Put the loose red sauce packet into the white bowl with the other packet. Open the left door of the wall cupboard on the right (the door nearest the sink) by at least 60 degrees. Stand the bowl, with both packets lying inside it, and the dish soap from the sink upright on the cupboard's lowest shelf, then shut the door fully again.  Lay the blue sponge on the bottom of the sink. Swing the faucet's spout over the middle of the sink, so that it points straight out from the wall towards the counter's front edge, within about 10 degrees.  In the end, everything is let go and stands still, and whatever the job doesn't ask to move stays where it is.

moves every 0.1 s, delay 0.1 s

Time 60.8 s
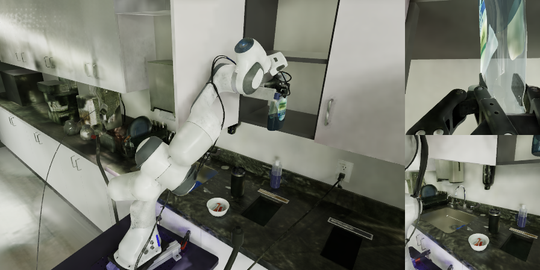C522 R588561521557561554430502572036e474597431

R513468452506509497490
R513470453506509497490
R512471454506508498490
R510474458505508498490
R506482469503506498490
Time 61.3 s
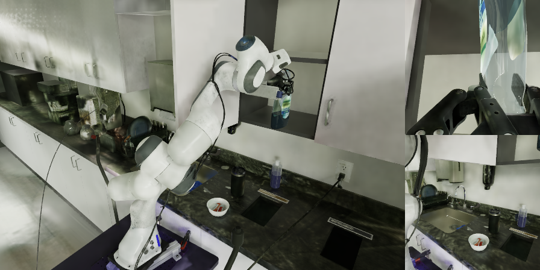C522 R591555513561558554434500575036e473596431

R503492484501503499490
R501500497
R500504504
R500504505
R500503505
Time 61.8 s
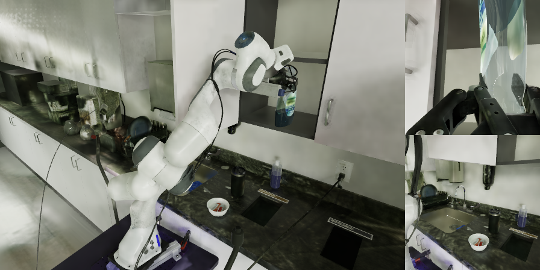C522 R591552508563557552436500577036e472596430

R500502503
R500502501
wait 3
R507502505502500501490
R513503510
R524504521503500502490
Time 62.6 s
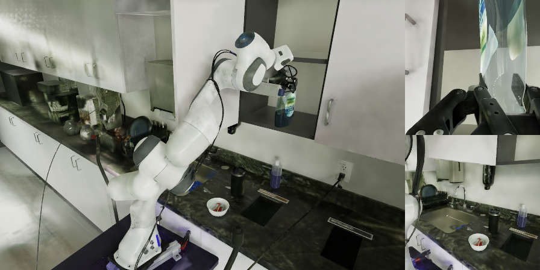C522 R592554509563558552436501577036e474596432

R534503529505500502490
R540500534505501501490
R542498534505501500490
R540496531503502500490
R538494527502503499490
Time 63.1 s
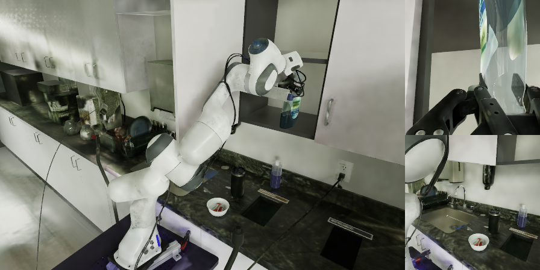C522 R604559521560558556434495575036e483597439

R536493524501503499490
R535492522501503498490
R531492518501502498490
R528492514500502497490
R521493508500501497490
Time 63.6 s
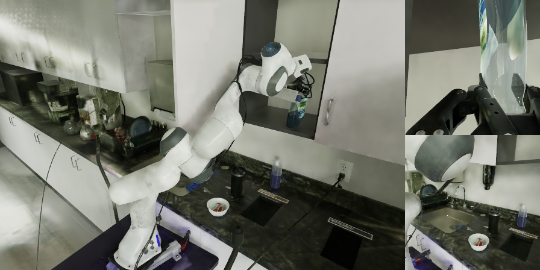C522 R614562531559558556435493576036e490597450

R516494503500501496490
R510495498500501496490
R506498495499501496490
R504498494499501497490
R503498495499500497490
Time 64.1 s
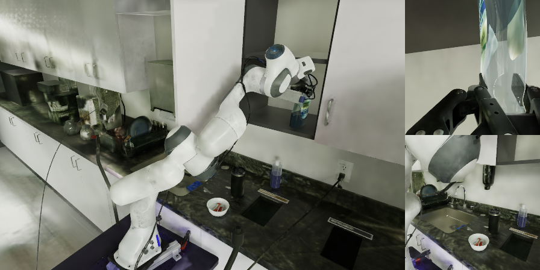C522 R619564534560557556436493576036e493598454

R502497495499500497490
R502497495499500497490
R502497495499500497490
R502497495499500497490
R501497495
R500497496
R498497498
R498498500
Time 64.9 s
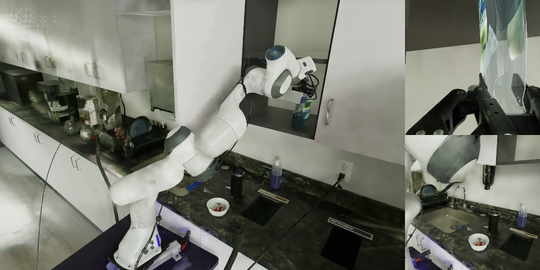C522 R620564532561556555436495576036e493598454

R497498501
R497498501
R498498501
R498498500
R499499500
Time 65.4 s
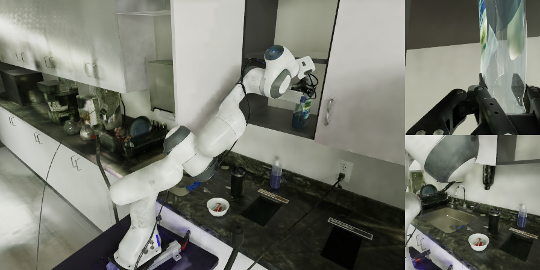C522 R619563533562556555436496576036e492597453

hold
hold
hold
R499500501501500501540
R499500501501500501540
R499500501501500501540
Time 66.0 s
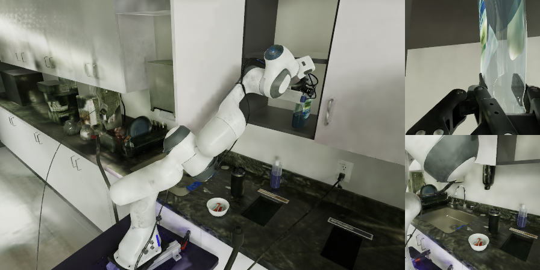C522 R619563532562556555436496577043e492597453

R499500501501500501533
R500502501500500501520
R501504500500500502509
R495502495
R489499490
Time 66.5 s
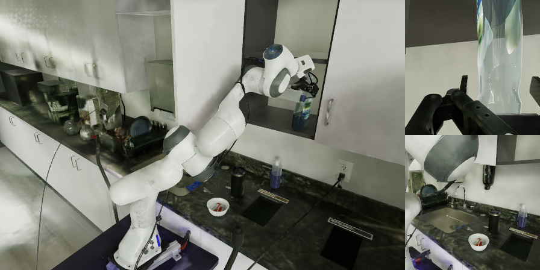C522 R619562533562555555436496576076e491597452

R480495482
R471493476
R460494470
R454497465498499501500
R451511464497498500500
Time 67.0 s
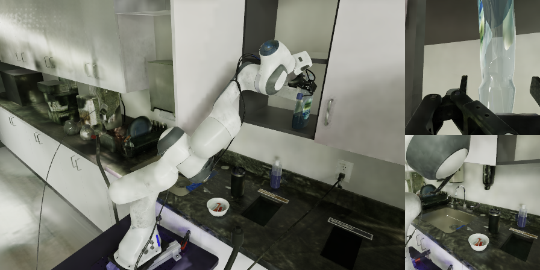C522 R611556523563555555436496577076e485596444

R451525465497497499500
R446542463498495499500
R440553461499493498500
R435561461500491498500
R433564462501490497500
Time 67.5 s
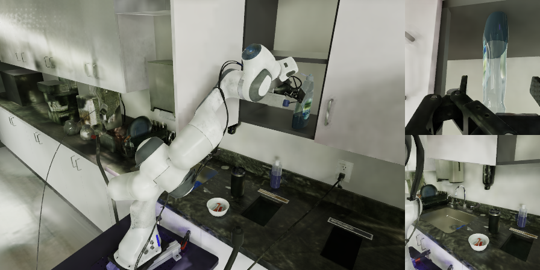C522 R593568507562560551436501577076e470601425

R435567468500489497500
R438569474500488497500
R446570483499487498500
R452571490499487499500e461558467
R460575498498487501500e466548476
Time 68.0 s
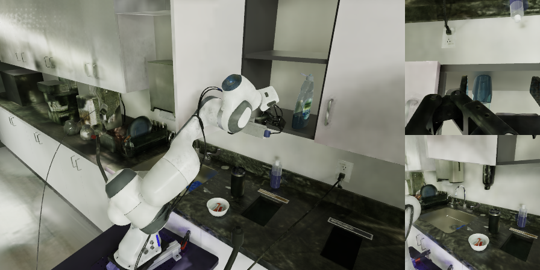C522 R573593495556563554430502571076e452617408

R465579504498487504500
R468584511498486506500
R469586515499485507500e476529490
R467587519502484508500e476527491
R465586519503485508500
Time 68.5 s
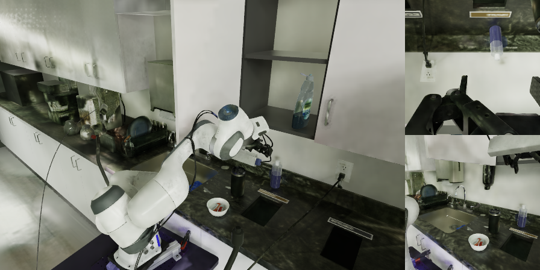C522 R563621496544570556422498563076e442628402

R461583519506485508500
R456579522509485507500e471531494
R451574527514485507460e468532495
R449572529516487508460
R450572528513490508460
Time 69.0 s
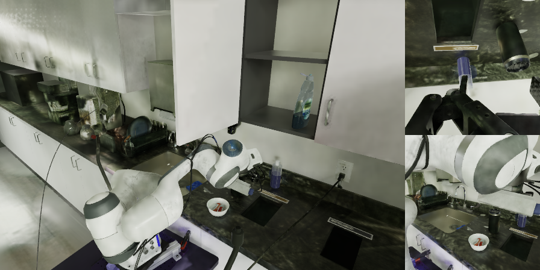C522 R547658503522572566415482549061e432634401

R453570530511493508474e476514500
R462563529507495506489e486500501
R470560525502498505500
R482559518498499503500
R492561513494500500500
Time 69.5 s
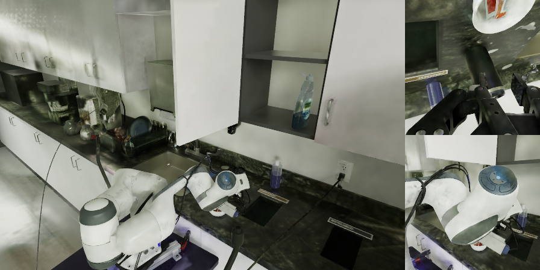C522 R533682513511565575416466542035e426638401

R499553509494500499500
R502543507494499498500
R504528504495498498500
R504517501495498497500
R505511498495499497500
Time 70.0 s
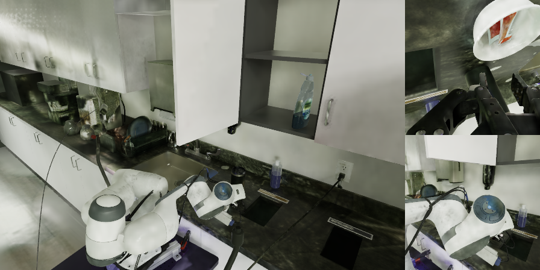C522 R531695517510567574417465543035e429636401

R506509496496499497500
R505509496496499497500
R505508496496499498500
R504507497496499498500
R504505498497499499500
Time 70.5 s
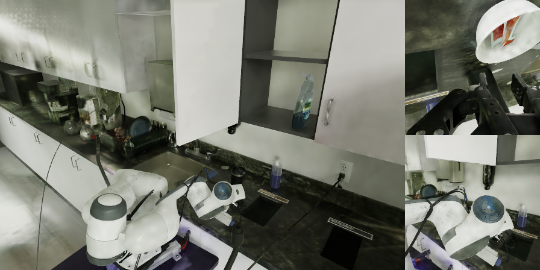C522 R532696516511568572416468544035e431635401

R503504499
R502502500
hold
hold
hold
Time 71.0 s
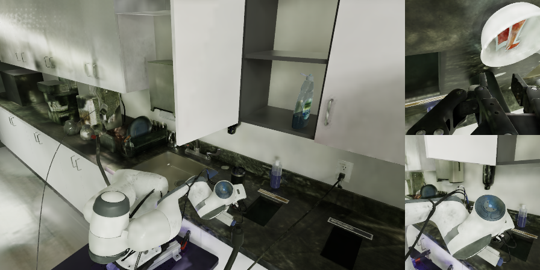C522 R533697516511570571415469544035e433633401

hold
R500508502
R501516504
R502526507
R503533510
R503531510
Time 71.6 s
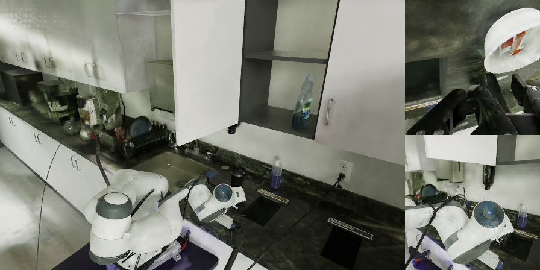C522 R533703517512569571415469544035e435634401

R503528509
R503522507
R502520505
R501513503
R500507501
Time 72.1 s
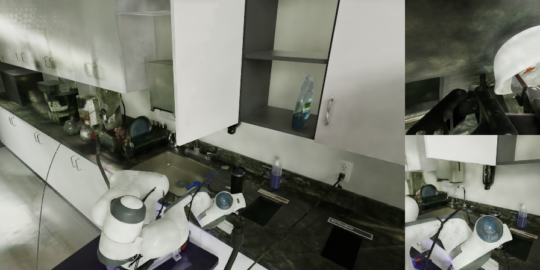C522 R534712520511569572415469543035e442636401

R500502500
hold
R499500500499501501464
R499500500499501501464
R499500500499501501465
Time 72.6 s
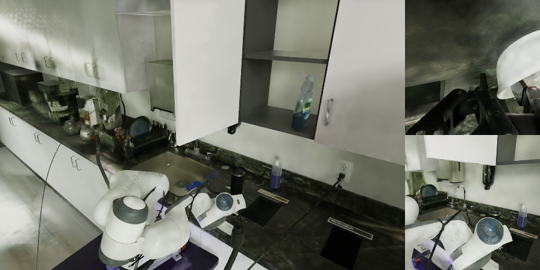C522 R534713520511569572415469543020e443636401

R499500501500501501480e499502500
R498500501500500501492e499502500
R498500501500500500492
R498492501500499500492
R498483501
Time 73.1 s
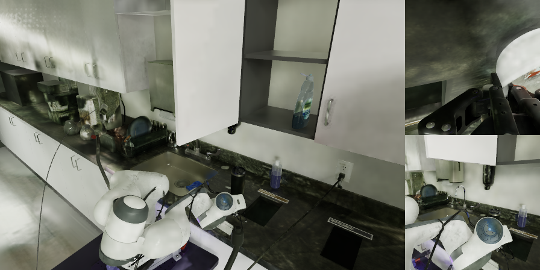C522 R534713520512569571416469544008e443636401

R499464501
R499447501
R503434501501502501492
R507428502502504502492
R514422503503506502492
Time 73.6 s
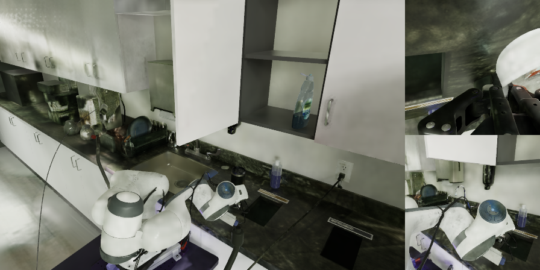C522 R538697521514571569415472545008e442632401

R520417505503507502492
R526412505503508502492
R532409502503508502492
R534407500503508502492
R535406499503508502492
